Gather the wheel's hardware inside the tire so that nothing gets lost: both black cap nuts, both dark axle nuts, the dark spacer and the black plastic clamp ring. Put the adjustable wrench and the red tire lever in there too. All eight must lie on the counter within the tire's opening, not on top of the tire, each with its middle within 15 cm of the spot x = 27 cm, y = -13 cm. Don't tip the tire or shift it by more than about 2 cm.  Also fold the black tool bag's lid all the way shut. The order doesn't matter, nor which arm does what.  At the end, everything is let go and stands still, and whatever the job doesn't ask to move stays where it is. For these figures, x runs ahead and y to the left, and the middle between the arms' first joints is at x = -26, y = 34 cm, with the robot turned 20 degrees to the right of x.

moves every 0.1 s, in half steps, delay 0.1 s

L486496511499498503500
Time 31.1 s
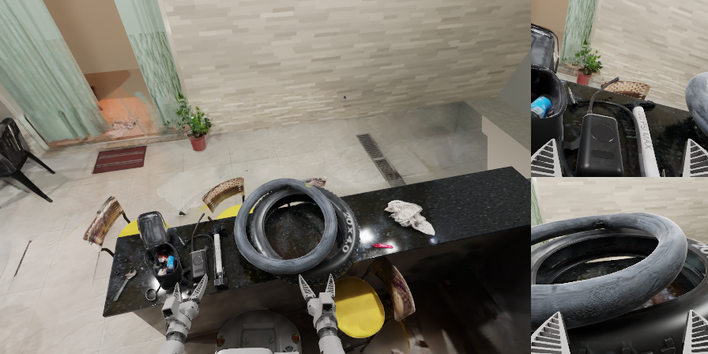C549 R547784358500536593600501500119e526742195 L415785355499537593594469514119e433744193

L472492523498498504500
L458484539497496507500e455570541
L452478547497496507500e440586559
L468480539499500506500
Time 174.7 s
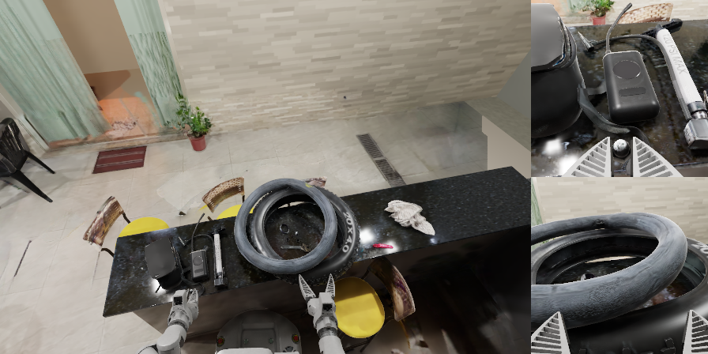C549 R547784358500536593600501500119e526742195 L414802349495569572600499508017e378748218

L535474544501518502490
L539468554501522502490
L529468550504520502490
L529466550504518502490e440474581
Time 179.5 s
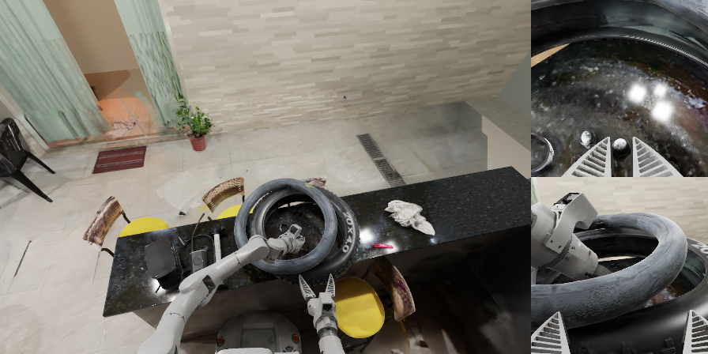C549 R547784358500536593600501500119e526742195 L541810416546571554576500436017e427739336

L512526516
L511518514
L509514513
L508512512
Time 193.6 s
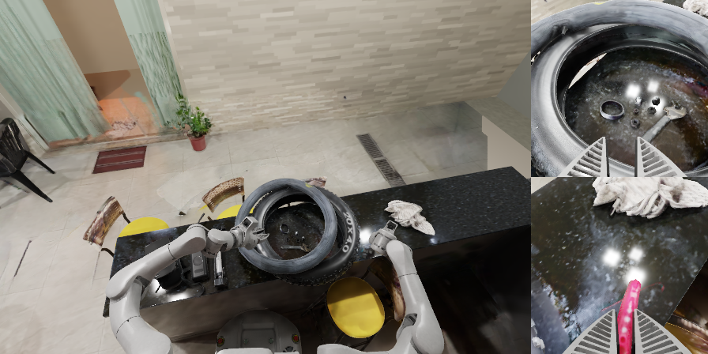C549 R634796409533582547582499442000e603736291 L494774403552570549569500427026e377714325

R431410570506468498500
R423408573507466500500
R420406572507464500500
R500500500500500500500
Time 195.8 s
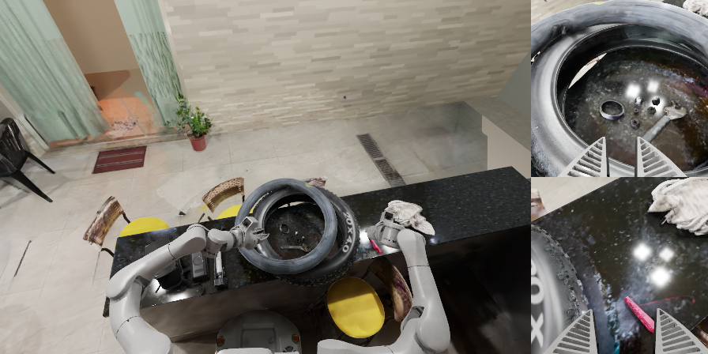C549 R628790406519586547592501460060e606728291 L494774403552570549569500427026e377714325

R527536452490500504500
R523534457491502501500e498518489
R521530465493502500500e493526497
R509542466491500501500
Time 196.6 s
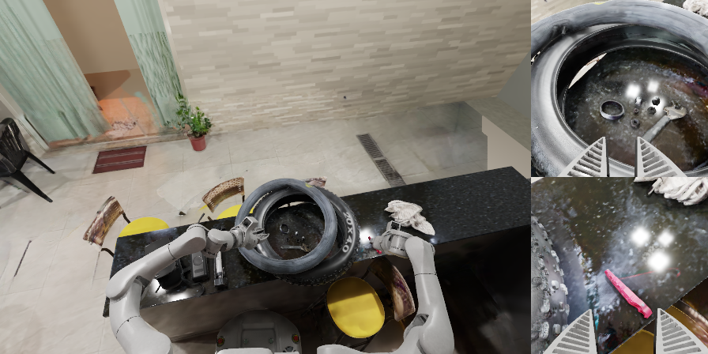C549 R632797397517589542592501460060e606730287 L494774403552570549569500427026e377714325

R510512489e494514509
R506508491
R507508488
R508514486
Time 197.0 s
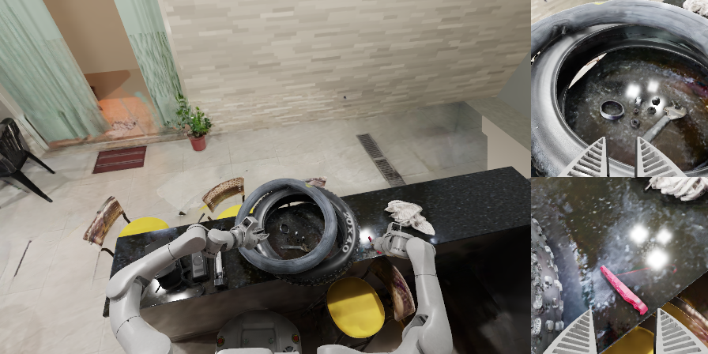C549 R633798396517589542592501460060e606732287 L494774403552570549569500427026e377714325

R504512491
R501506494
R502504496
R503502498
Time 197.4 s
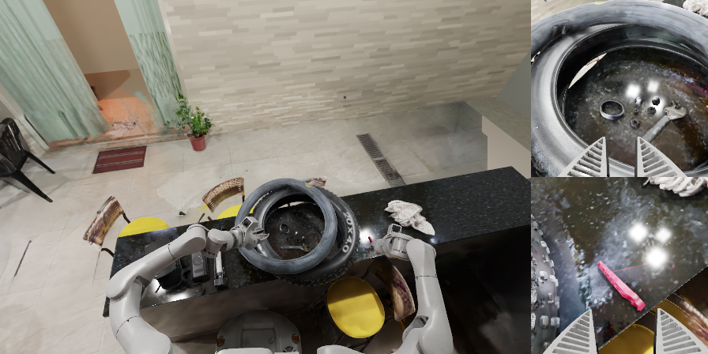C549 R633799395517589542592501460060e606732286 L494774403552570549569500427026e377714325

R503502498
R503502498
hold
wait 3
R506504501498488501479
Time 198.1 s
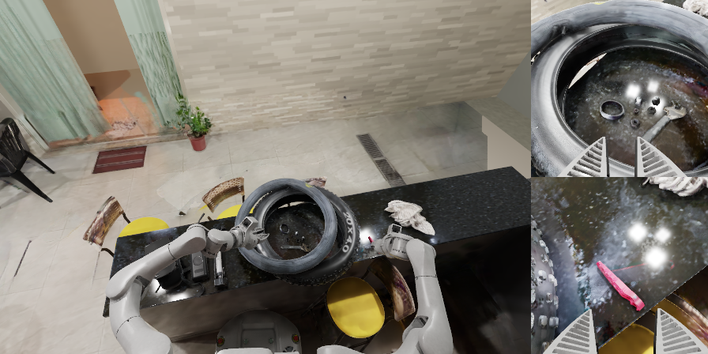C549 R634800395517589541592500461055e606731287 L494774403552570549569500427026e377714325

R509506506501476502479
R506502513504468502490
R506508510503466501500
R508518505503466501500
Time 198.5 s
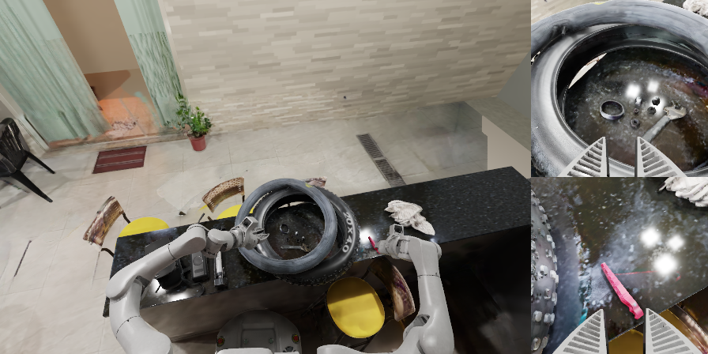C549 R635802396508589544598501479038e606729287 L494774403552570549569500427026e377714325

R513508513504466500500
R515512509503468498500e502500499
R508496521507474500500e495512508
R498506515507480503500
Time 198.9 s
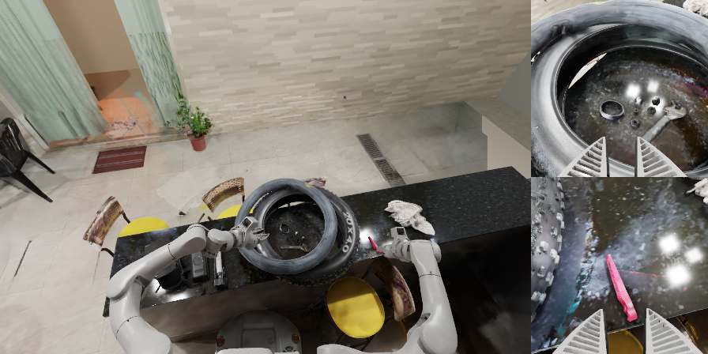C549 R638805397499588547600500501038e607727286 L494774403552570549569500427026e377714325

R500510512504482502500
R505504511503484501500
R502494518506486501500e491522515
R501494516504490500500e489524512
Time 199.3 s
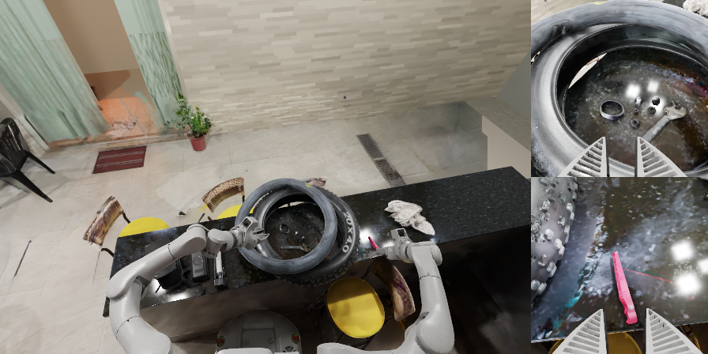C549 R640806399494588548599500513038e606730287 L494774403552570549569500427026e377714325

R493512504501490502500
R496512505501488502500
R501500509503492501500
R498492511
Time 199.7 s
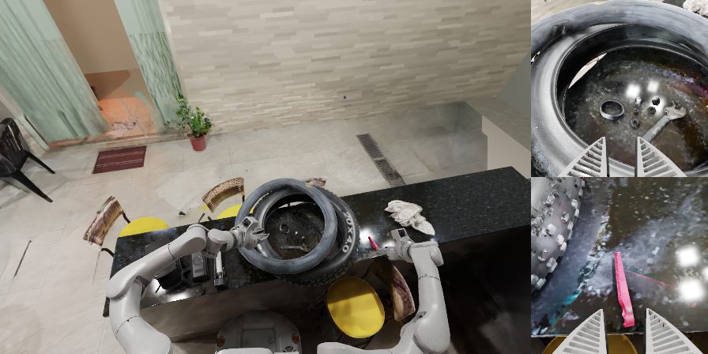C549 R639809399491588547598501518038e605733289 L494774403552570549569500427026e377714325

R497494507e494512506
R498496504e494512506
R492508498
R494506499
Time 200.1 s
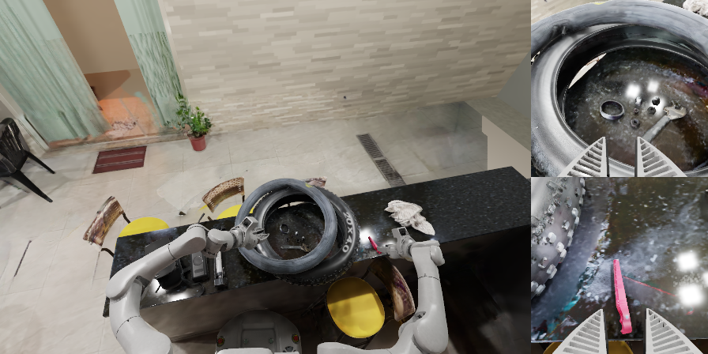C549 R639809399490587547598501519038e605734289 L494774403552570549569500427026e377714325

R500494504
R499496503
hold
hold
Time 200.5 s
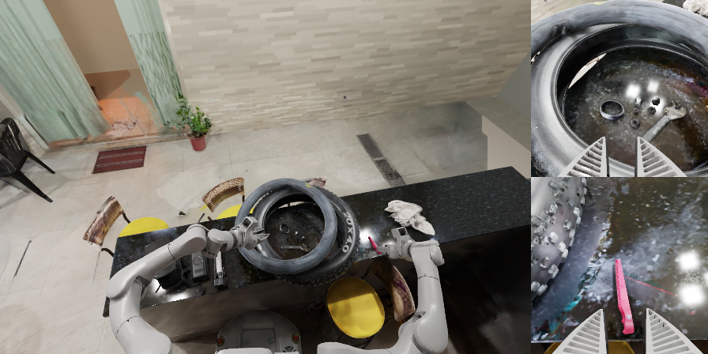C549 R639808400490587548598500519038e605734289 L494774403552570549569500427026e377714325

hold
hold
hold
R496506509
R495512518
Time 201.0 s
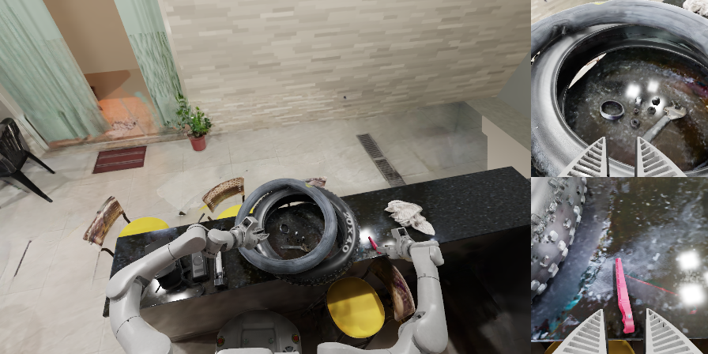C549 R639810400491588547598500519038e603735291 L494774403552570549569500427026e377714325

R492518531
R493522538
R490520537
R492514531e479522527
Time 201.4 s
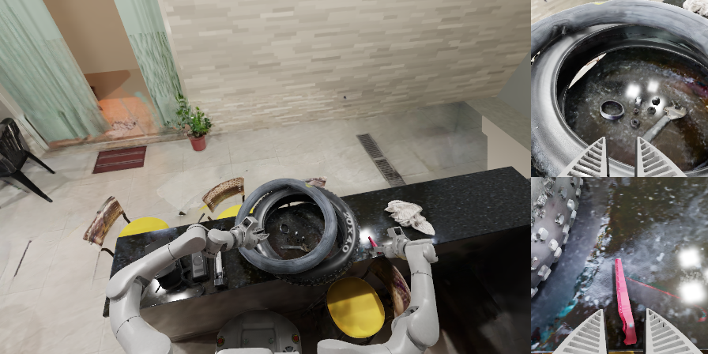C549 R638815405491588547598500519038e600738296 L494774403552570549569500427026e377714325

R494514520e481520519
R491516515
R495512515
R499508513
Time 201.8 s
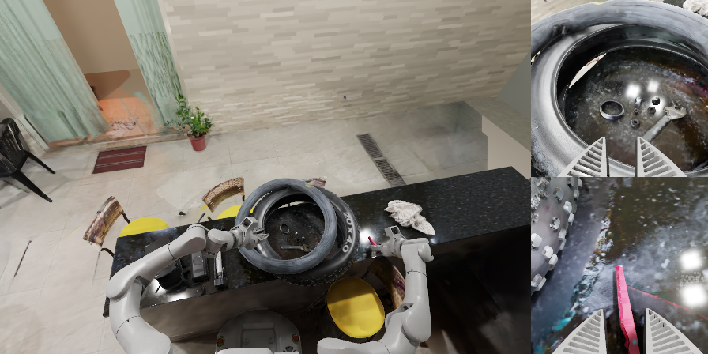C549 R637818407490588547598501519038e598741299 L494774403552570549569500427026e377714325

R498504511
R500504507
R502502506
R502500506
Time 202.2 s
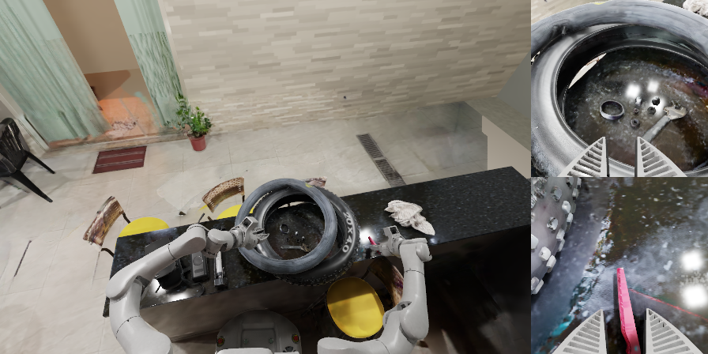C549 R637819408490587548598501519038e597741300 L494774403552570549569500427026e377714325

R502498506503498501461
R502498503502498499461
R501498502502500499480
R501500502500500500489
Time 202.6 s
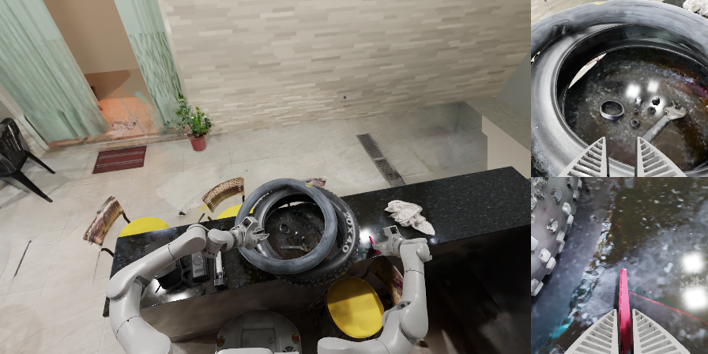C549 R637819409490587548598500520012e597741301 L494774403552570549569500427026e377714325

R502502499500500500489
R503500501500500500489
R502492496
R503486493
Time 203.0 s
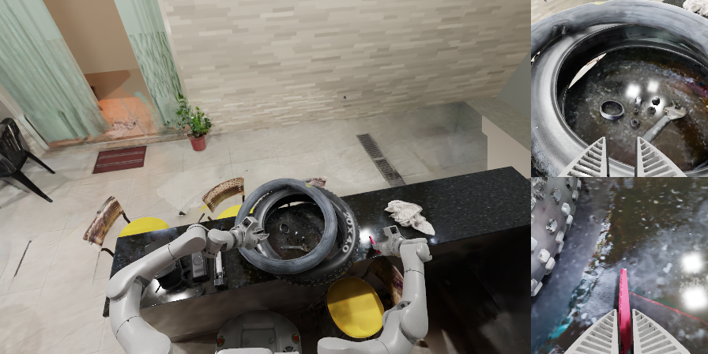C549 R637818408490587548598500520012e598741299 L494774403552570549569500427026e377714325

R504470483
R503458475
R505440466
R507428462e520478468
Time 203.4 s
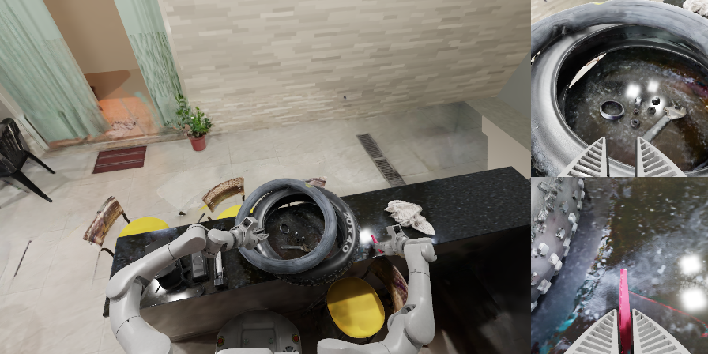C549 R638807404490586549598501519012e601738296 L494774403552570549569500427026e377714325

R507456474e511490484
R498498485
R497506495
hold
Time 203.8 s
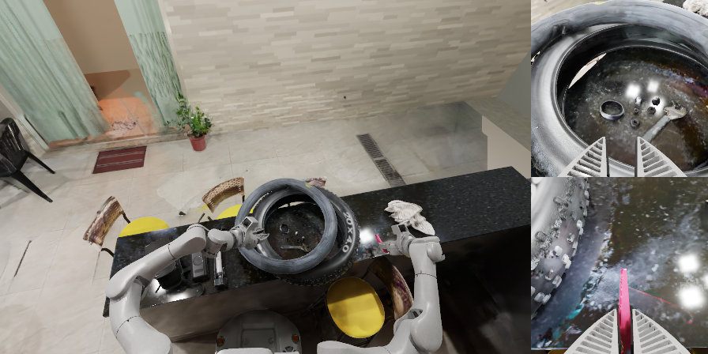C549 R639804402490587548598500519012e602736293 L494774403552570549569500427026e377714325

hold
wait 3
R490486511503502501490
R481476522506504501490
R465458541510508501490
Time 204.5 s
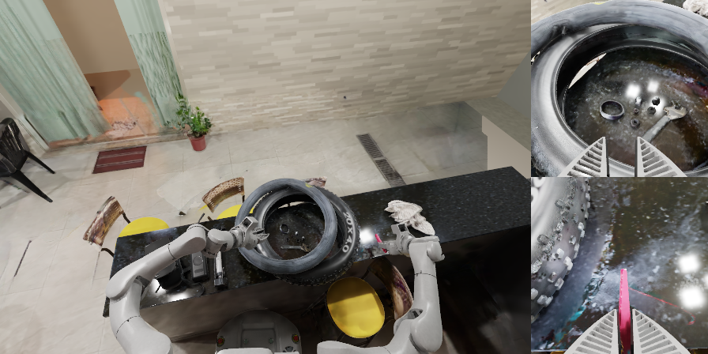C549 R636800405491585551599500517012e602737294 L494774403552570549569500427026e377714325

R454450551512510500490
R442438561514512500490
R436432567517512501490
R438432566517512501490
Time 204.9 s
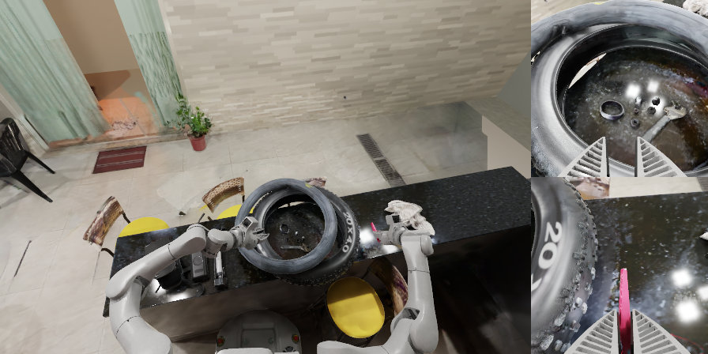C549 R627787417497580560600498508012e599740298 L494774403552570549569500427026e377714325

R440438559515510502490
R447448550512508504490
R457454544511506502490
R463452542512508500490
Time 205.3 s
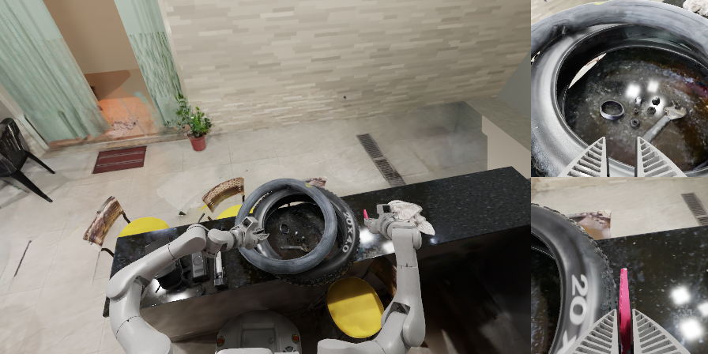C549 R617778426499575567600500502012e595742304 L494774403552570549569500427026e377714325

R463450542512510500490
R463452538512510497490
R457454537513510499490
R445460533510508501490
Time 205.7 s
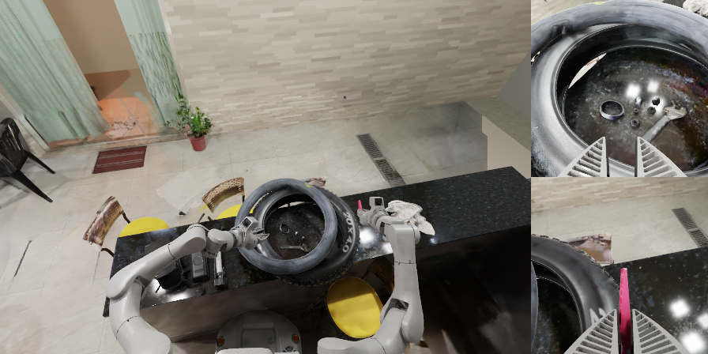C549 R608770434504569572600500495012e593742307 L494774403552570549569500427026e377714325

R439464531507506500490
R451468527506504498490
R444474519500498500490
R431480515491494501490e503458531
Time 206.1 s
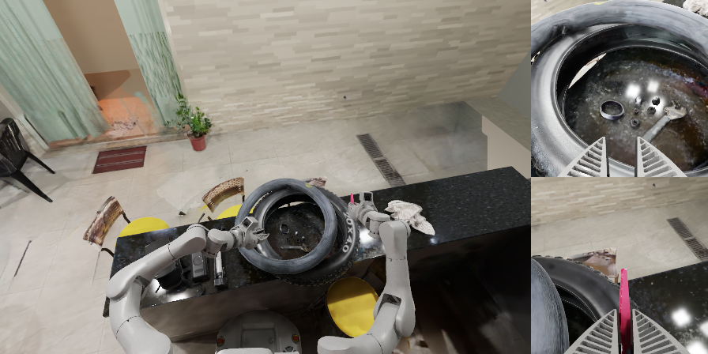C549 R597766437504568573600500494012e590741312 L494774403552570549569500427026e377714325

R441472516490494499490e505444537
R454460517492496498490
R442468513490494499490
R460476509493496500490
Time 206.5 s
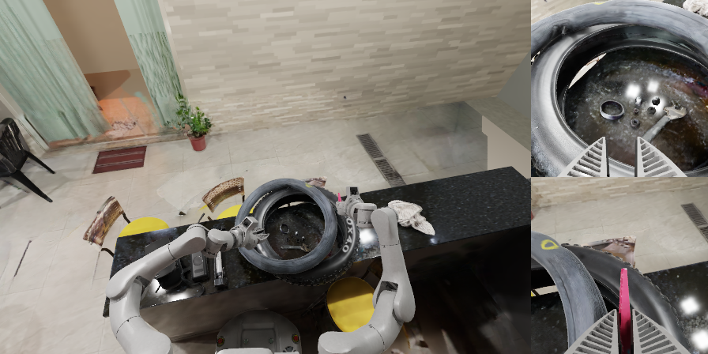C549 R582765439500576565600500500012e589733319 L494774403552570549569500427026e377714325

R461480506494496499490
R442496499490494499490e492472521
R432496498490494499490e489470524
R438492504491496501490
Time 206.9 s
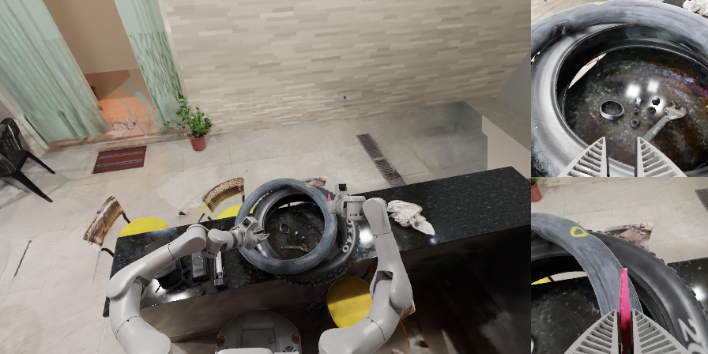C549 R571766437498581558600499504012e586727324 L494774403552570549569500427026e377714325

R436504503489494502490
R432512501488492500490
R436526500490496499490e486480519
R442534502491500501490e495484510
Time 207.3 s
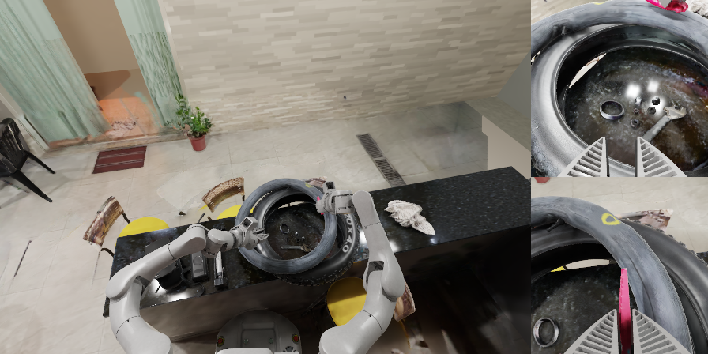C549 R559772436496586550600500509011e583725329 L494774403552570549569500427026e377714325

R452526507494504502490
R464538506497508502490
R473558506498514501490
R479568501497514499490e507514488
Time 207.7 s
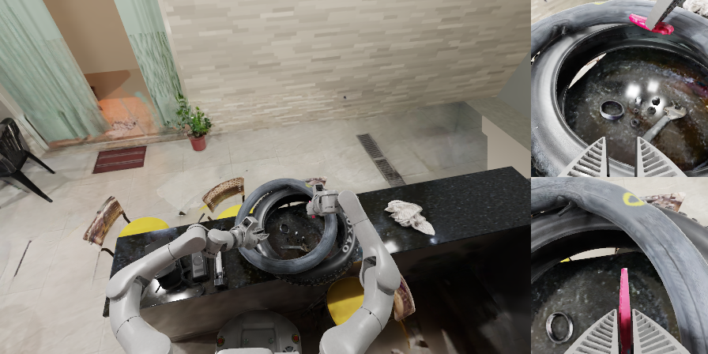C549 R551784436499588547600500502011e581726329 L494774403552570549569500427026e377714325

R484566505500512500490
R486560511501512502490
R488572508498512501490
R489578509497508499490e491514501
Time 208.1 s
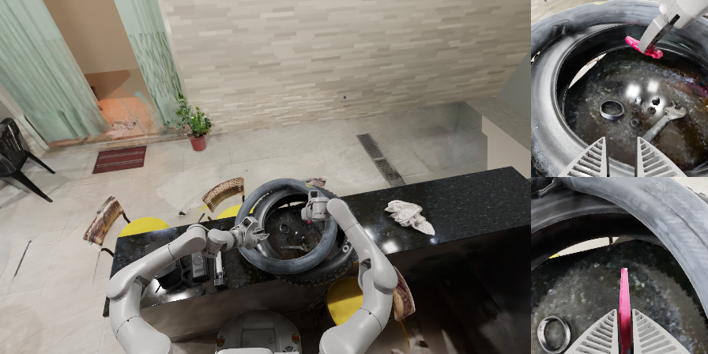C549 R549797437502589546600500495011e581729329 L494774403552570549569500427026e377714325

R491578513e494510502
R496552524
R496530517
R498534508
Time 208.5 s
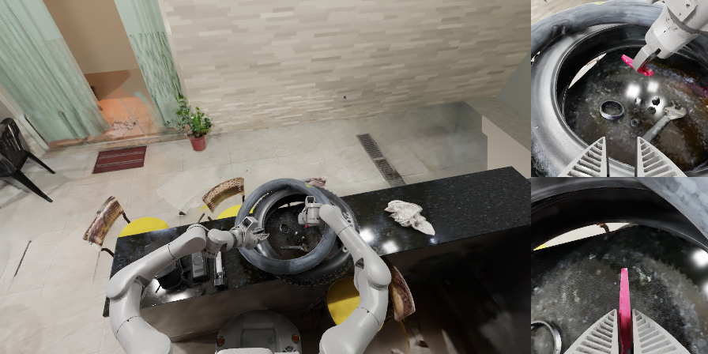C549 R548806440503589546600500494011e579731329 L494774403552570549569500427026e377714325

R500536512
R499538510
R498530508
R499524506e498500501
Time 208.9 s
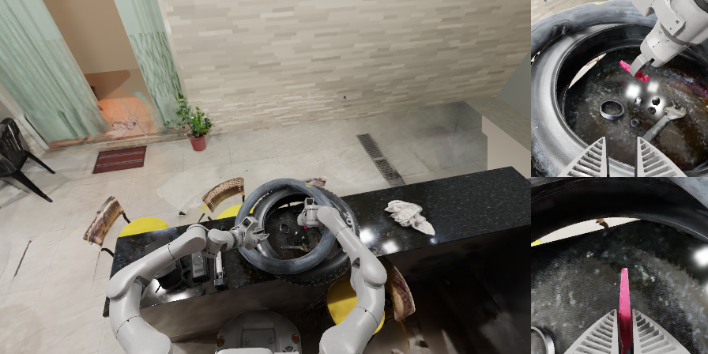C549 R548813442503589546600500494011e577733330 L494774403552570549569500427026e377714325

R499520506e501496502
R500506512
R498504511
R500508507
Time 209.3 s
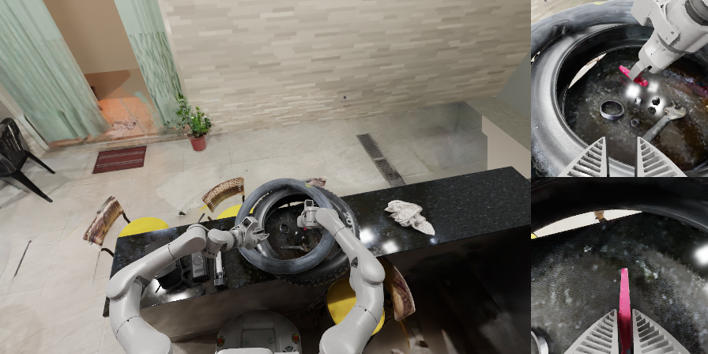C549 R548816442503589546600500494011e576733330 L494774403552570549569500427026e377714325

R500510507
R502512506
R500508504500500500518
R499504503500500500518
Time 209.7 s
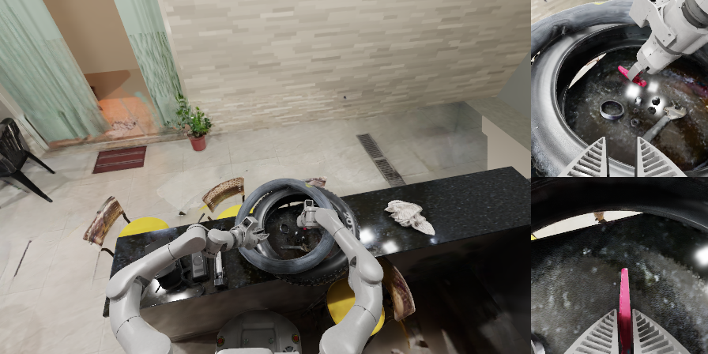C549 R548817443503589546600500494012e576733330 L494774403552570549569500427026e377714325

R500502500500500500516
hold
hold
hold
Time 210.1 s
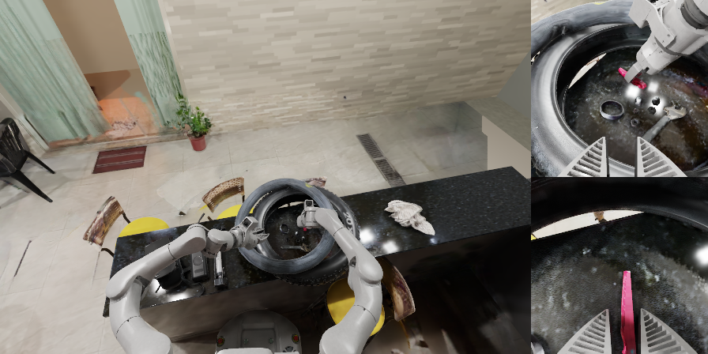C549 R548817443503589546600500494027e576733330 L494774403552570549569500427026e377714325

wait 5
R498482494
R500462488
R498434478
R497412473
R492396469507496500540
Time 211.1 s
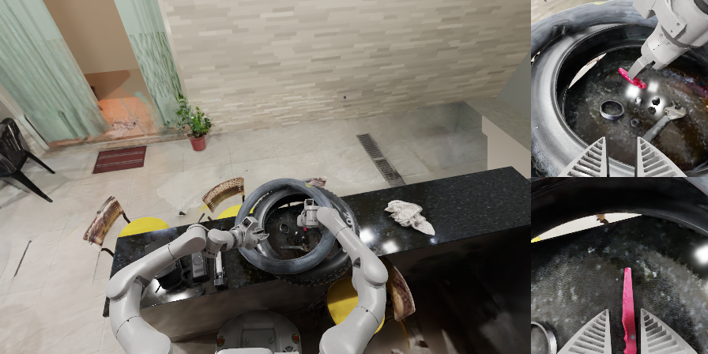C549 R547807439502589546600501493027e581730328 L494774403552570549569500427026e377714325

R490388466512494500540
R487388461522490500540
R484388460529486501540e580464428
R482400452531484500540e577464420
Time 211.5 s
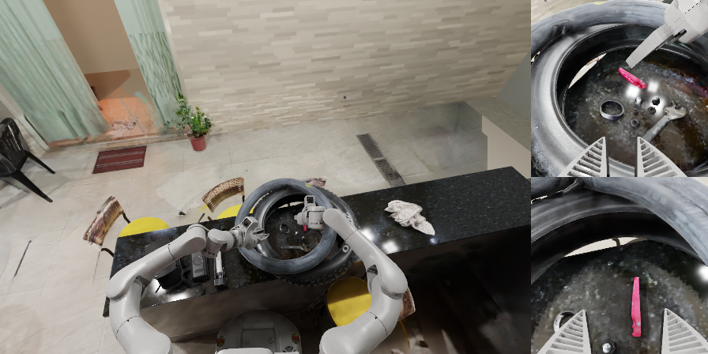C549 R543786431498582557600501502090e591725319 L494774403552570549569500427026e377714325

R480390458533484500529
R491430475519490500515
R502482489504498500506
hold
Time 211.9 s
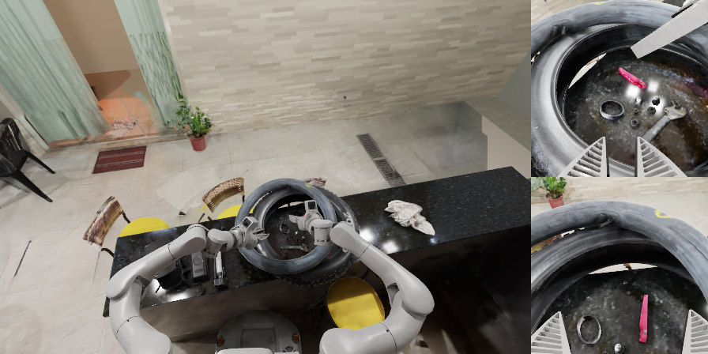C549 R540772426494574567600500509118e600721309 L494774403552570549569500427026e377714325

hold
hold
hold
hold
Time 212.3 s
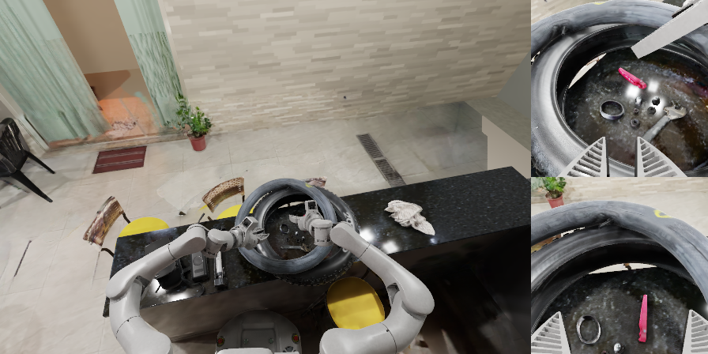C549 R540772426494574567600500509118e600721309 L494774403552570549569500427026e377714325

hold
hold
hold
hold
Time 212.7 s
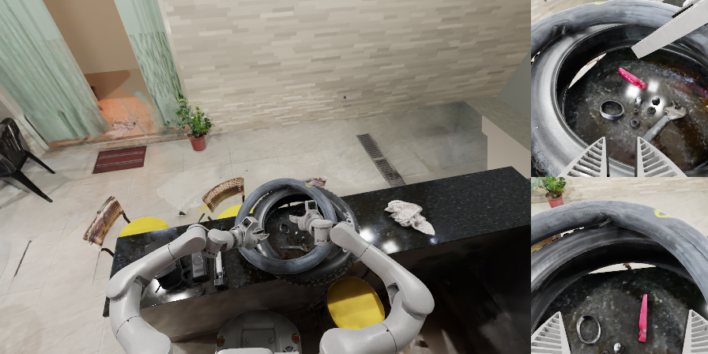C549 R540772426494574567600500509118e600721309 L494774403552570549569500427026e377714325

hold
hold
hold
hold
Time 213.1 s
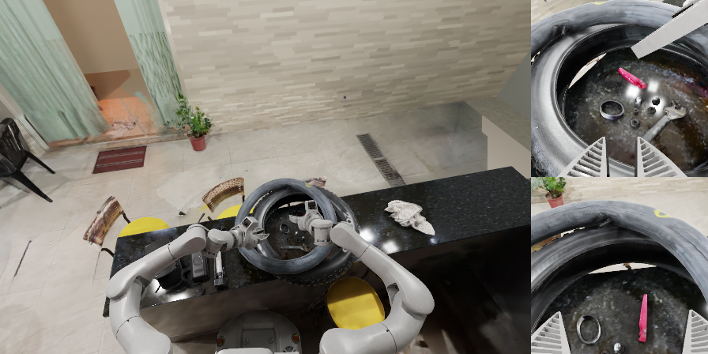C549 R540772426494574567600501509118e600721309 L494774403552570549569500427026e377714325

done
